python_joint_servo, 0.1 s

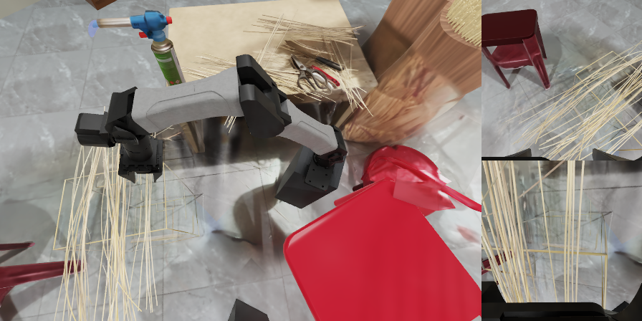R joints 28 140 127 -62 -1 87, 453 -11 66, 24 15 -96, -82 -49 -28, 50. L joints -1 72 72 -41 0 1, 338 299 240, 76 -1 -65, -3 -100 -1, 74. Camera 141 29 608, 15 -35 -93, -91 -41 0
right.servo_j([0.485, 2.436, 2.224, -1.078, -0.017, 1.521])
right.gripper.move(0.050)
left.servo_j([-0.018, 1.257, 1.261, -0.719, 0.003, 0.010])
left.gripper.move(0.074)

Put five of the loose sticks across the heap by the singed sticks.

right.servo_j([0.483, 2.485, 2.243, -1.058, -0.024, 1.522])
